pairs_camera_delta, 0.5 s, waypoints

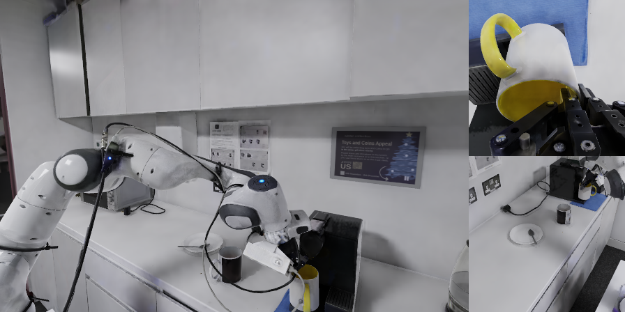R 178 350 705, 33 85 42, -71 -7 70, 8. Camera 559, 0 -99 -12

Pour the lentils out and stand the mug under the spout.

position x=+20 y=+22 z=+16 rotation rx=+1.9 ry=+0.1 rz=+2.0 grip=-5
